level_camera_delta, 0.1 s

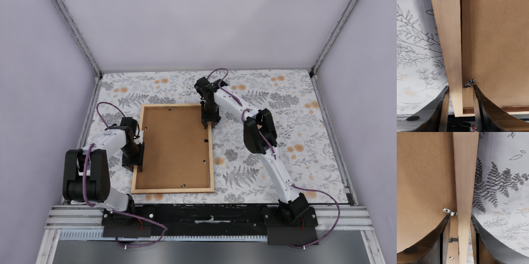R 30 938 560, -8 99 9, 100 8 2, 26. L -278 938 353, 2 100 0, 100 -2 1, 29. Camera 959, -2 87 49, 100 2 0

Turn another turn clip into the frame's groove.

R501502499499501499483 L496502496499500502481
